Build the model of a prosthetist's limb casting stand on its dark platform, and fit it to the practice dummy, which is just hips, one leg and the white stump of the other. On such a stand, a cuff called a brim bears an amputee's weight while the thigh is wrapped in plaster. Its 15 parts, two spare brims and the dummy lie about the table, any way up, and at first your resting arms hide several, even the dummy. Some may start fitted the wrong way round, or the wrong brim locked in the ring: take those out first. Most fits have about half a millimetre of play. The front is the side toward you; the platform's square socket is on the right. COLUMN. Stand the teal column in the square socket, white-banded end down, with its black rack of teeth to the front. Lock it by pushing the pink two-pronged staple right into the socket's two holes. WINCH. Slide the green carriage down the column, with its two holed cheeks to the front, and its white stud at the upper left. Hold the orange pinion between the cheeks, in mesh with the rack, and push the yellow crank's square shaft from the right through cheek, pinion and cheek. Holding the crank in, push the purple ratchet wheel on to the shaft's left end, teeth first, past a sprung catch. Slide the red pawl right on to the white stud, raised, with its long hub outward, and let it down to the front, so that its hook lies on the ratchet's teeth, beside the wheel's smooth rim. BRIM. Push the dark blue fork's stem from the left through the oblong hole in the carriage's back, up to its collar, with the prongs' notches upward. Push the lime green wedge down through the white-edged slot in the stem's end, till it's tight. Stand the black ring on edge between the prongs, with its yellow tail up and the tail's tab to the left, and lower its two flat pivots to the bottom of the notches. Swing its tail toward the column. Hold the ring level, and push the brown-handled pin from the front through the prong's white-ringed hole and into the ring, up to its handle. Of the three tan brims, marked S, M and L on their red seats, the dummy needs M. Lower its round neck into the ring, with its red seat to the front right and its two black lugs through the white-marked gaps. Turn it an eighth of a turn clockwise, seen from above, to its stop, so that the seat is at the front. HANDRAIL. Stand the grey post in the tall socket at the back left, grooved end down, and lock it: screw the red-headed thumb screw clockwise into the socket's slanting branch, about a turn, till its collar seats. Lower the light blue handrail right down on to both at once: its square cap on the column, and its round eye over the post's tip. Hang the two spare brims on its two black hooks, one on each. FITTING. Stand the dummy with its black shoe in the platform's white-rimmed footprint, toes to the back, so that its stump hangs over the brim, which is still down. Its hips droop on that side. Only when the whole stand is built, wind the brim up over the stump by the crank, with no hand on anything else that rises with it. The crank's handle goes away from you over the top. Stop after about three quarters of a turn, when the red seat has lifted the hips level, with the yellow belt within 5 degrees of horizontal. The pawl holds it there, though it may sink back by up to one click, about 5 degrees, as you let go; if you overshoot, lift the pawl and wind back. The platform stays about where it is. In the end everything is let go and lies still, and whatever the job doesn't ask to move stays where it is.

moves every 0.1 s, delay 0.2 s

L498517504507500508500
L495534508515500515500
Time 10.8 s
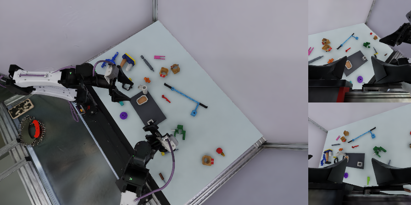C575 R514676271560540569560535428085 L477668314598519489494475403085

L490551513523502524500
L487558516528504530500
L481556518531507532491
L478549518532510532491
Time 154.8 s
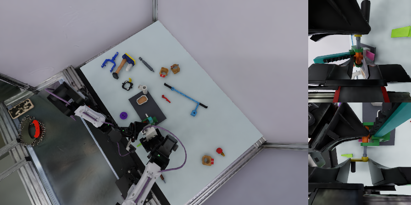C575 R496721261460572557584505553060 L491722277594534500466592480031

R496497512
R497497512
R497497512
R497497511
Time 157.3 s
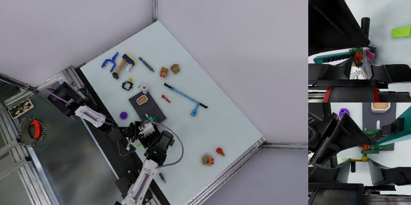C575 R493721266459571558584505553060 L491722278594534501467592480043

L444490492509509509500
L450492492514514516500
L460498496520515522500
L472509505524514527500
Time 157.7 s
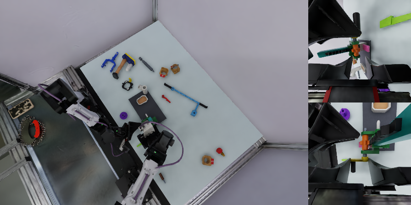C575 R493721266459571558584505553060 L480721276592538499462592488043

L477515508527515531500
L478513509525516533500
L477509512523516534500
L473507516521516536500
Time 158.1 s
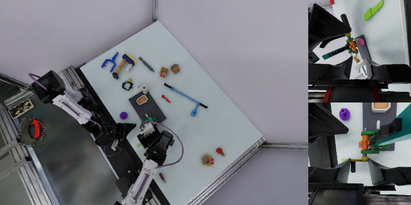C575 R493721266459571558584505553060 L473720277583556498445583510043

L468506518520516538500
L462505521519516541500
L456502524519515542500
L450498525518514543500
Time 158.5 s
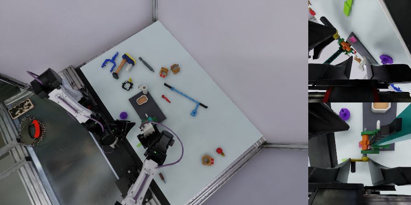C575 R493721266459571558584505553060 L469721281564577503426560531043

L445494526518513543500
L445494523518512540500
L447495521518511536500
L460509518513507527500
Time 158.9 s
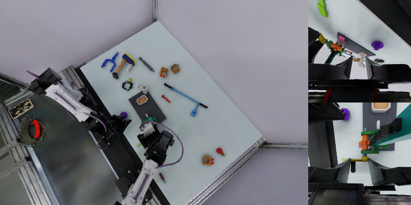C575 R493721266459571558584505553060 L462718286539592511416530546043

L472519515509504518500
L479523512505502513500
L481525513504501511500
L483519511503501510500
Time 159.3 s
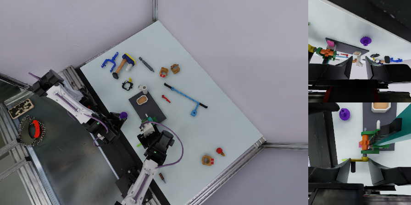C575 R493721266459571558584505553060 L456720290522595520415509553043

L486511506501501508500
L487506503500501507500
L486505503500501507500
L486505504501501508500
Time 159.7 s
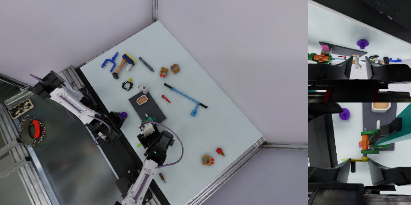C575 R493721266459571558584505553060 L455724292520595523415505553043

L485505504501501508500
L486504505501501508500
L488503505502500506500
L491502505502500504500
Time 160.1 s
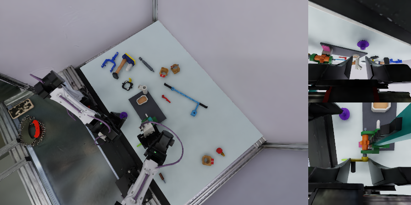C575 R493721266459571558584505553060 L454724291519596521415505553043

L495501503
L498500501
hold
hold
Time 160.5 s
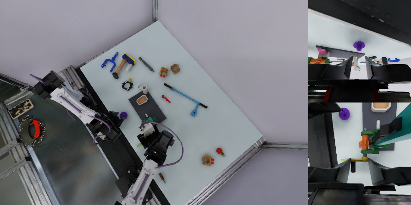C575 R493721266459571558584505553060 L451725293514596523415500553043

L502499499
L502499499
L502499499
L502499499
L502499499
L502499499
L502499499
L502499499
L501499499
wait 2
R500499502
R501499504500500498490
R500498505
R499498507
R499498508
R498498509
